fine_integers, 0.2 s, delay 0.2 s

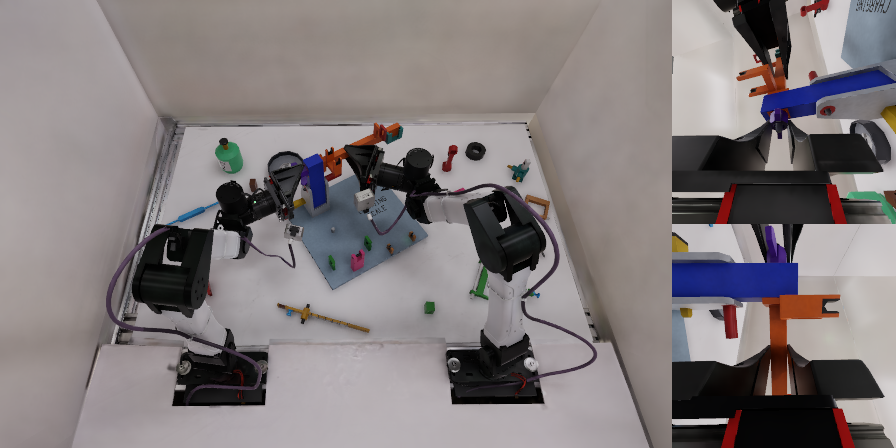R 465 15 196, 31 95 0, 0 0 100, 24. L 408 132 196, 48 -88 -2, 20 13 -97, 26. Camera -169 41 950, 50 1 -87, -1 -100 -1
46472,1460,19582,3216,20549,20509,2403,40833,13154,19614,-2490,19236,-17809,2575

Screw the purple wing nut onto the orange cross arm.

46078,1398,19721,3028,20614,20609,3510,39810,13944,19700,-2385,19300,-17988,3714
